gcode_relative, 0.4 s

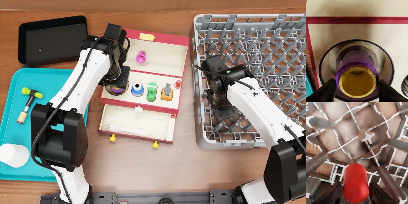R 283 -195 102, 3 -17 -98, -97 -26 2, 26. L 380 147 113, 6 -2 -100, -18 -98 1, 42. Camera 32 36 907, 33 -1 -94, -2 -100 1

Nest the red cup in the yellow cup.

T1 G91 G1 X6.5 Y12.9 Z71.4 A5.1 B-5.0 C0.0 S22.1
T2 G91 G1 X3.2 Y-0.5 Z13.6 A-0.1 B-0.7 C0.0 S51.6
